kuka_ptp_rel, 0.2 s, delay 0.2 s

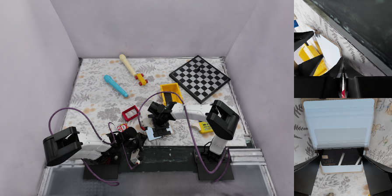R joints 58 100 61 -39 -10 -46, 167 -31 24, -4 25 -97, 97 26 3, 85. L joints -65 65 4 17 13 102, 111 63 11, 11 -73 -67, -9 66 -74, 0. Camera -195 54 953, 53 0 -85, -1 -100 -1

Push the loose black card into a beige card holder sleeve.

R: GRIP(79.6)
